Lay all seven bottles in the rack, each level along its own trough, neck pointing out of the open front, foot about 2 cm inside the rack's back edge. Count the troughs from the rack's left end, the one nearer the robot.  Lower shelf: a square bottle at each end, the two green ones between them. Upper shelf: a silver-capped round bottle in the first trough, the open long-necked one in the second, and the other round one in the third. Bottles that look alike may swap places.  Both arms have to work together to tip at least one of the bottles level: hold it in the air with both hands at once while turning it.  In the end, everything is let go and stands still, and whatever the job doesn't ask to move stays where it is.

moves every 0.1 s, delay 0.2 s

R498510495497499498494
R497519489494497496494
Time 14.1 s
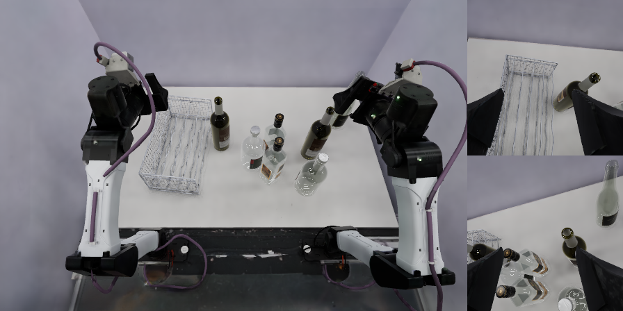C560 R578631367496526596594534495084 L441635380510522597598480494084

R495532482491496493486
R493536475489494490489
R493533475491494490493
R496533475491494489493
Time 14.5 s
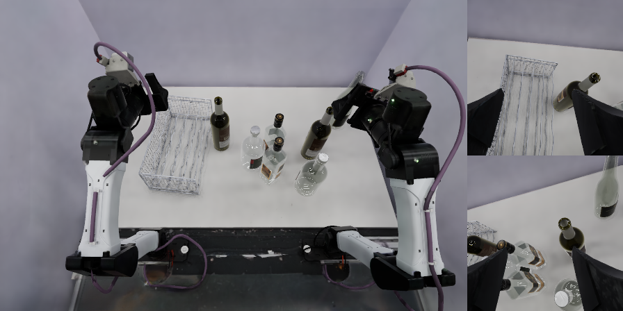C560 R577638365495533594595531495072 L441635380510522597598480494084

R499536476490495489493
R500538477489495488495
R500539476488495488500
R500540475488494487500
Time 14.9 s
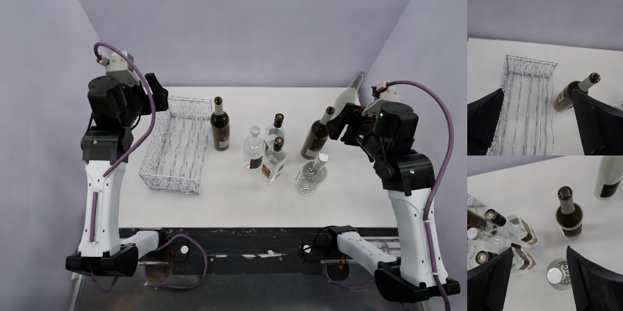C560 R574649358490543590597523499062 L441635380510522597598480494084

R501539475489494487500
R502537476489494488500
R504533478490495488500
R504529481491496489500
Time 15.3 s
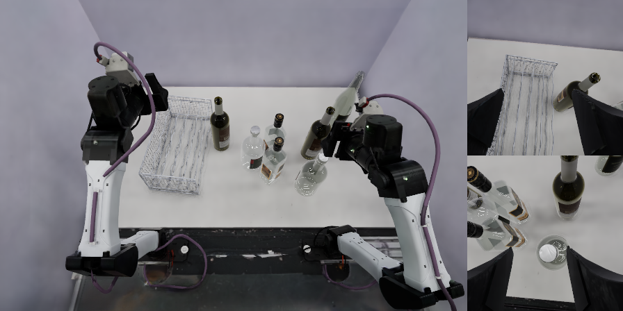C560 R573661350489555582599514504062 L441635380510522597598480494084

R504525484493497490500
R504517488495498493500
R505513491497499494500
R505510492498499494500
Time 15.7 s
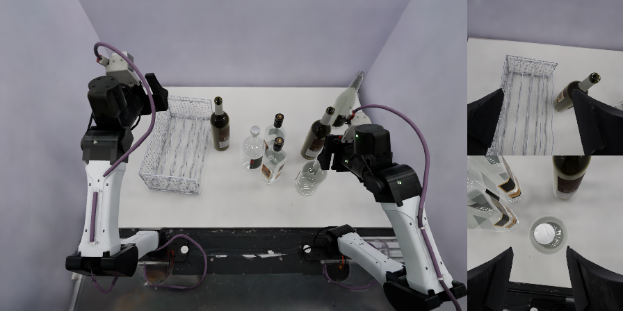C560 R572671345489564576599508508062 L441635380510522597598480494084

R504511492497498494500
R504510492497498494500
R504509493498499495500
R504509493498499495500
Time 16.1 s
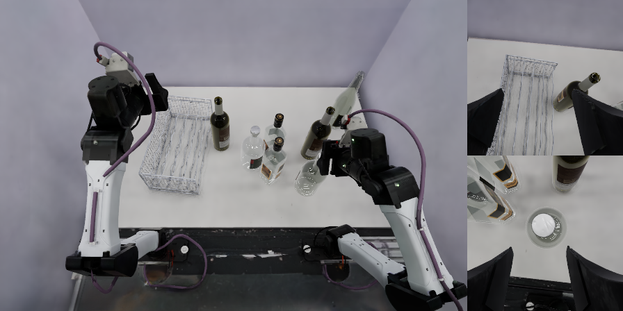C560 R572674343489567574599505510062 L441635380510522597598480494084

R504509493498499495500
R504506495498499495500
R504505496499499495500
R504502498500500496500
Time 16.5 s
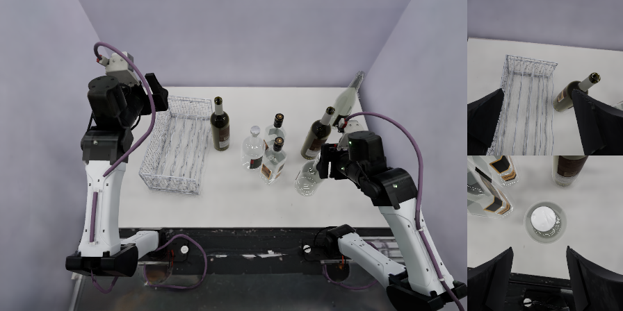C560 R572676341489569572599504511062 L441635380510522597598480494084

R504502498500500496500
R504501499500500497500
R504501499500500497500
R504501499
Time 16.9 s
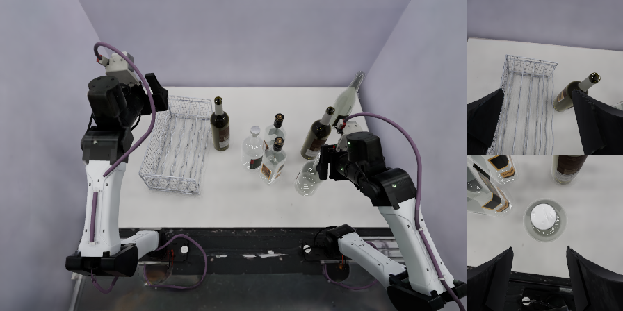C560 R572677341490570571599502512062 L441635380510522597598480494084

R503500499
R502500499
hold
hold
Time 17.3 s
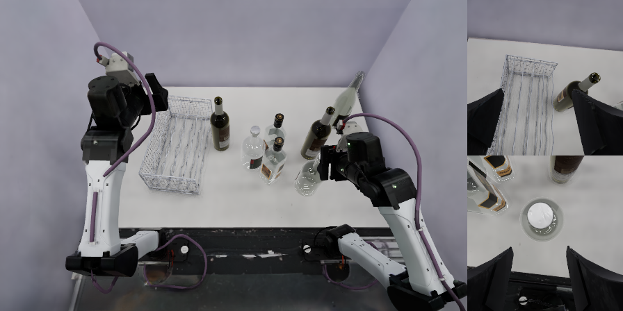C560 R573677340491570571599500512062 L441635380510522597598480494084

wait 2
R498507506
R498515512
R497524520
R495525529
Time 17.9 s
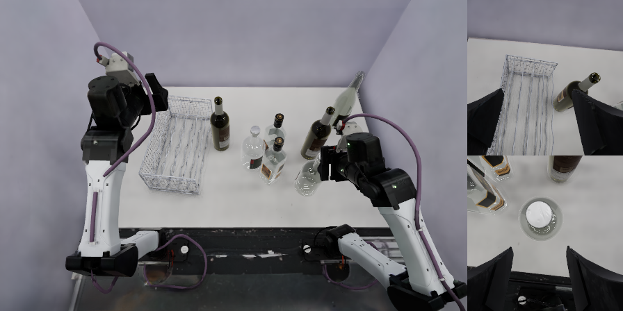C560 R574679340492571570599499512062 L441635380510522597598480494084

R493522533504500503500
R492518535506499504500
R492510529506499504500
R492506526506499504500
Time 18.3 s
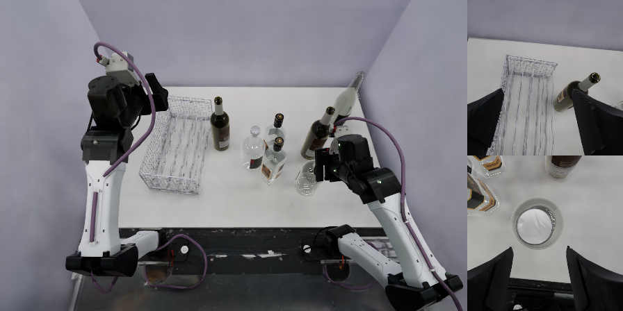C560 R574689344494573568599498512062 L441635380510522597598480494084

R492503524506499504500
R493504523505499503500
R495505519504499503500
R496504517504499503491
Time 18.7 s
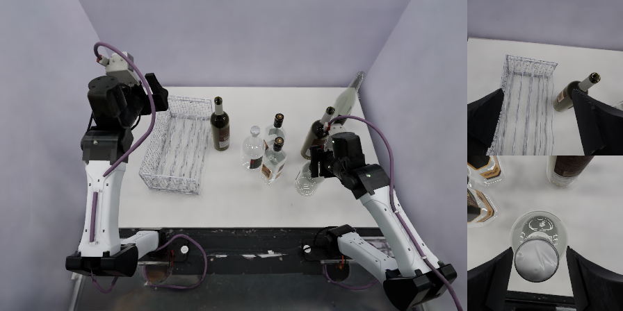C560 R572694350493572569599498512062 L441635380510522597598480494084

R496502515504499503491
R496502515504500503494
R495503515503499503500
R496503515503500503500
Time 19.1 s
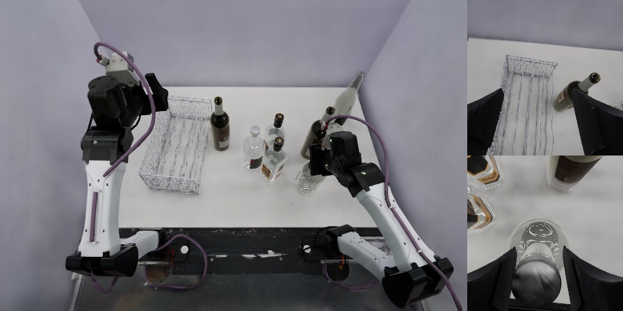C560 R572696353493572569599498512054 L441635380510522597598480494084

R496502514503500503500
R497500512503500503500
R497498510503500503500
R497497508502500503500
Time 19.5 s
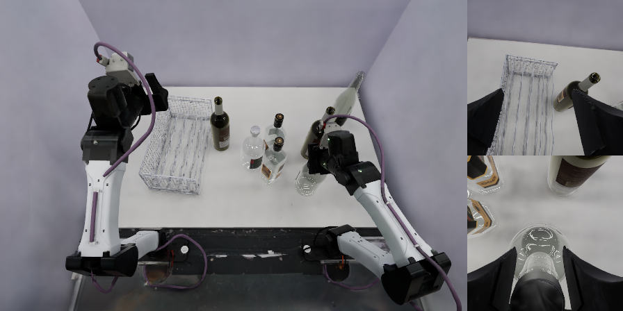C560 R572698355493572569599498512054 L441635380510522597598480494084

R497498507502499503500
R498498507502499503500
R498497507502500503500
R498498506
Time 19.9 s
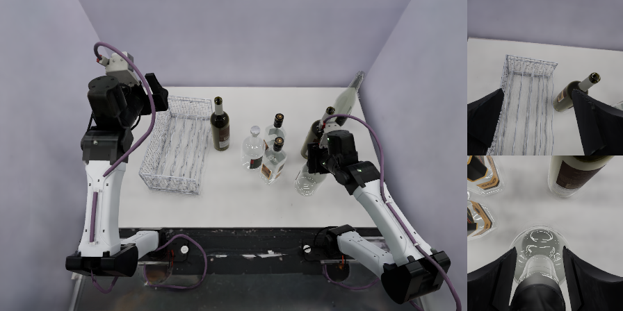C560 R572698356493571570599498512054 L441635380510522597598480494084

R497499504
R498499502
hold
hold
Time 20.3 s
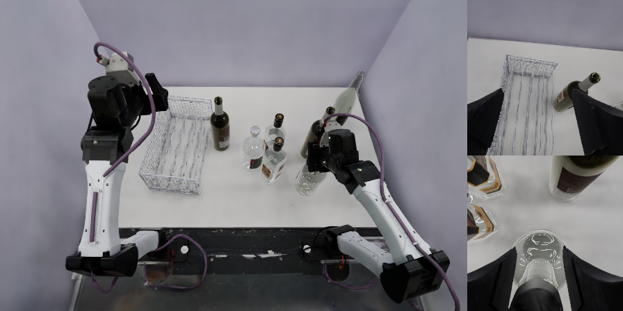C560 R571698357491570571599500512054 L441635380510522597598480494084

hold
hold
R500500500500500500460
R500500500500500500460
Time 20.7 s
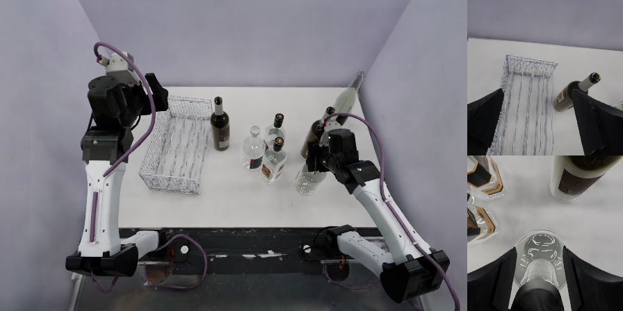C560 R571698357491570571599500513054 L441635380510522597598480494084

R500500499500500500460
R500500499500500500470
R500501499500500500470
R500500499500500500470
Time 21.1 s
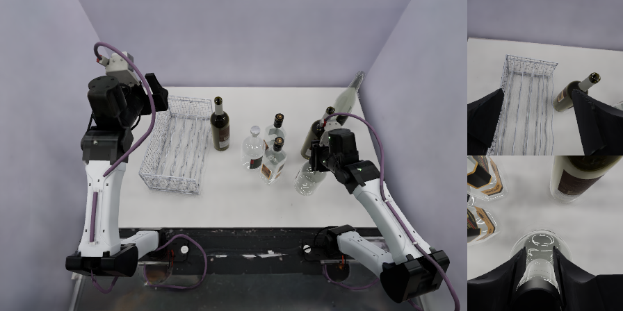C560 R571698357491570571599500513031 L441635380510522597598480494084

R499493504503500501490 L507502499500504501500
R498486508507500502490 L514503499499507502500
R497475510509499502490 L526507498499513504494
R495465512511498503490 L537509496499519505494
R503457511510494502490 L545513495498524507491
R512448510510490501490 L548514495498526507495
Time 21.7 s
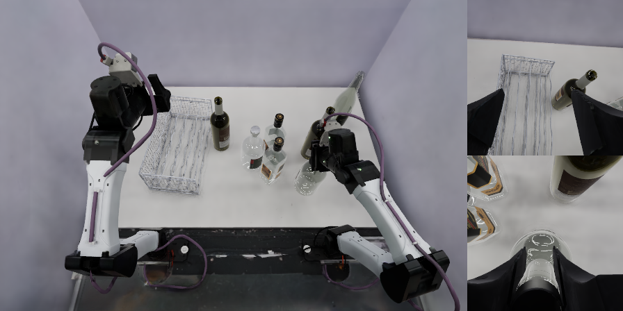C560 R571698357491570571599500513031 L445635380515522596598482489081

R525444512511490500490 L545514495498525507492
R533443514513490498490 L541515495498524507494
R533448514514490498490 L536514495498521506500
R533451513514490497490 L535514494499521506495
